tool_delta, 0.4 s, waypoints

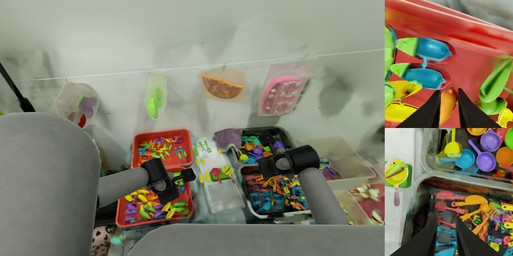R 259 611 389, -13 89 44, 96 1 27, 21. L -83 689 315, 14 99 7, 42 0 -91, 19. Base. Camera 739, 0 71 70, 100 1 0

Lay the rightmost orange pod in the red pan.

R500500500500500500501 L501502495500499500498 B500500500
